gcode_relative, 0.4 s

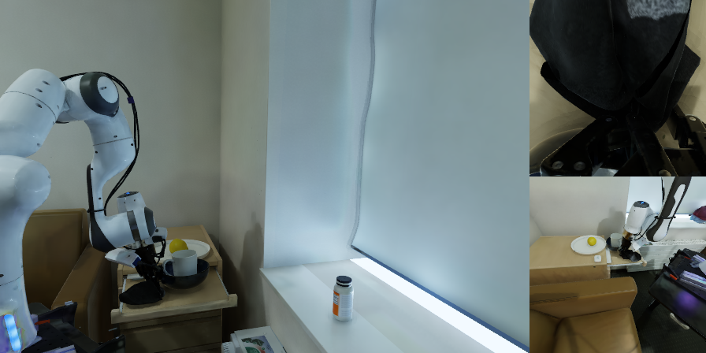R 490 180 17, 23 1 -97, -4 100 0, 26. Camera -204 -846 553, 79 61 -13, 61 -79 0

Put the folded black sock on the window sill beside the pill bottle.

G91 G1 X-17.5 Y-0.6 Z59.1 A0.0 B0.0 C0.0 S0.2
